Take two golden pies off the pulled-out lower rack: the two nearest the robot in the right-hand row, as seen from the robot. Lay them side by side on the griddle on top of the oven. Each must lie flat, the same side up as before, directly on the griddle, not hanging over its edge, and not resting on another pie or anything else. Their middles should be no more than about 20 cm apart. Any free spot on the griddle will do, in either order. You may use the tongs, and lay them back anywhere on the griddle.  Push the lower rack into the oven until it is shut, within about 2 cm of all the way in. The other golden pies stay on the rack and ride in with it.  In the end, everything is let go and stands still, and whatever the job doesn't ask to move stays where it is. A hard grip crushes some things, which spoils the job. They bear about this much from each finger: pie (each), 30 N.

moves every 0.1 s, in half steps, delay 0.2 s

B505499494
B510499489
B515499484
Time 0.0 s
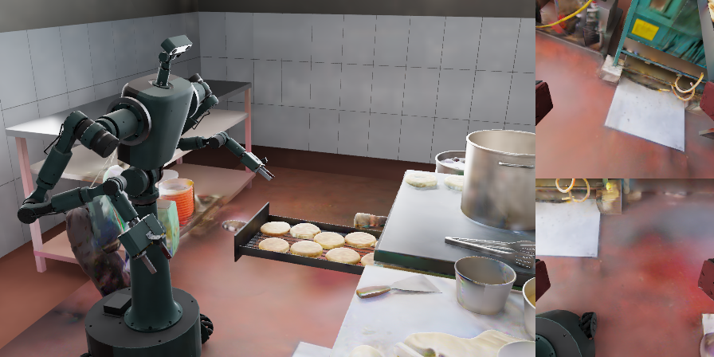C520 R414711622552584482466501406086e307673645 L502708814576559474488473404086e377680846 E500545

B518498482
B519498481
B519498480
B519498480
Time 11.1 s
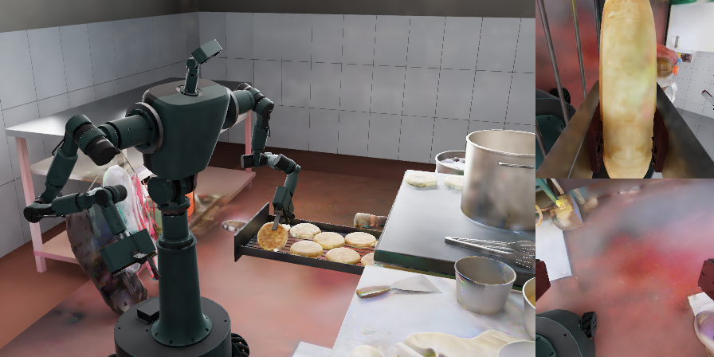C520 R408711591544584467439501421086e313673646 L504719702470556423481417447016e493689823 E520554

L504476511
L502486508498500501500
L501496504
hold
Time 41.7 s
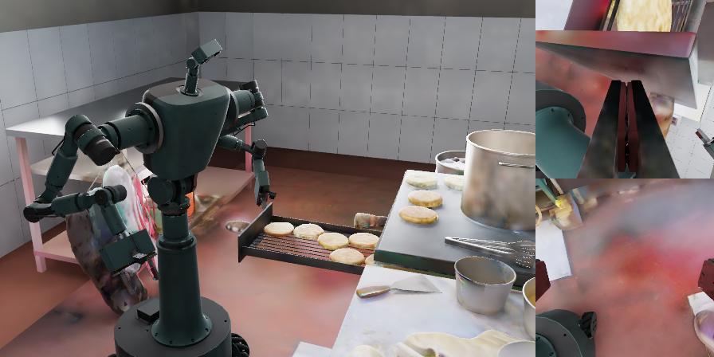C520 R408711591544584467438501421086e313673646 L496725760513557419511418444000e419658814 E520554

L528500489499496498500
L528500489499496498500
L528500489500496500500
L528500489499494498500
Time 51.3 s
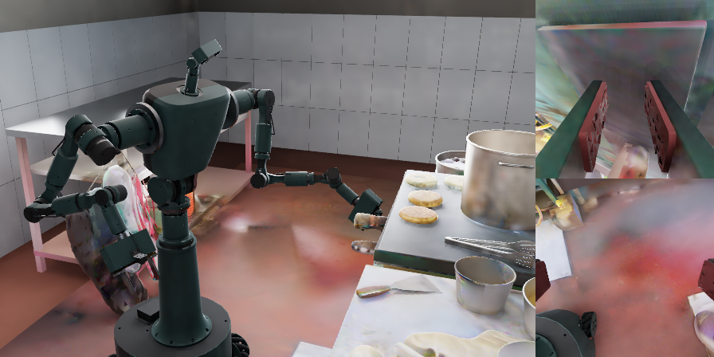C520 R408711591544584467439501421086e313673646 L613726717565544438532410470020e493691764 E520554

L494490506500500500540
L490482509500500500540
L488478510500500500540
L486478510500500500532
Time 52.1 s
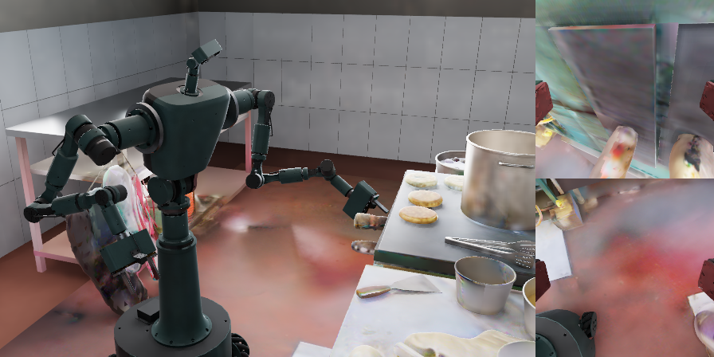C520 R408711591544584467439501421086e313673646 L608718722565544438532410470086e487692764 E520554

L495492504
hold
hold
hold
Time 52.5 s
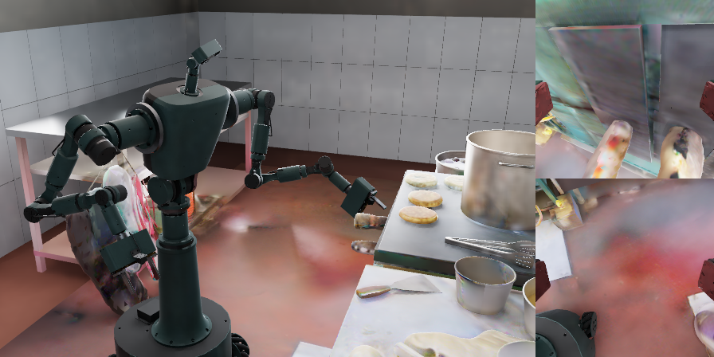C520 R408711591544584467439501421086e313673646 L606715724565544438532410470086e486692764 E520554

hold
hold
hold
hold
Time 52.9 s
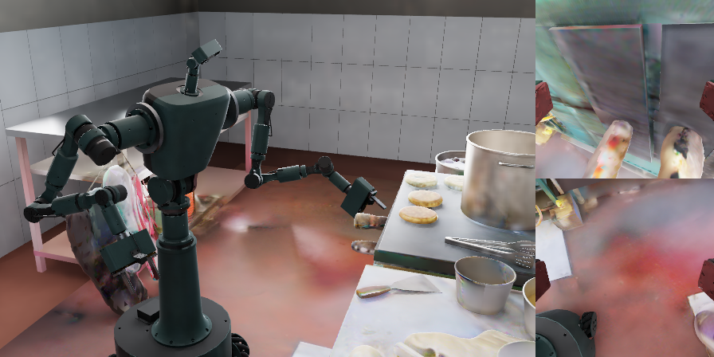C520 R408711591544584467439501421086e313673646 L606715724565544438532410470086e486692764 E520554

hold
hold
hold
hold
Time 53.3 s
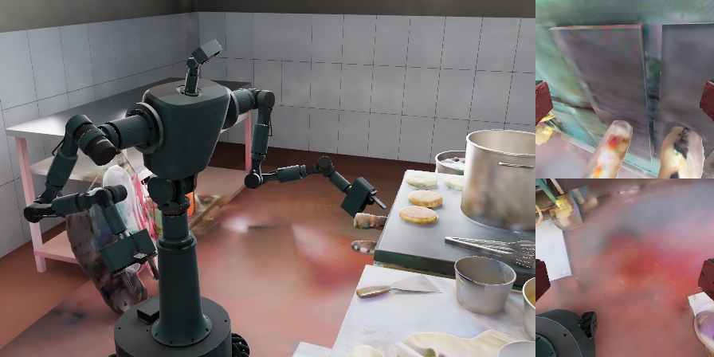C520 R408711591544584467439501421086e313673646 L606715724565544438532410470086e486692764 E520554

hold
hold
hold
hold
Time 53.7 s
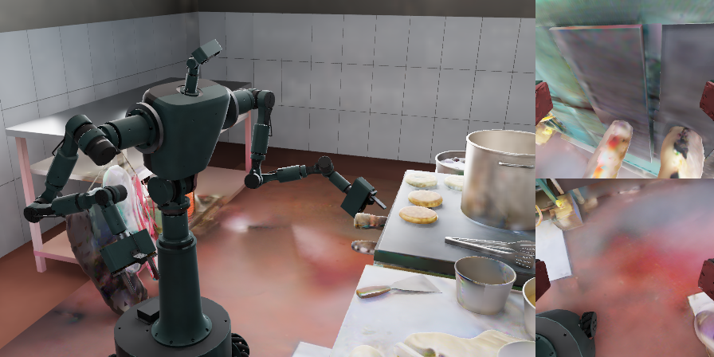C520 R408711591544584467439501421086e313673646 L606715724565544438532410470086e486692764 E520554

done
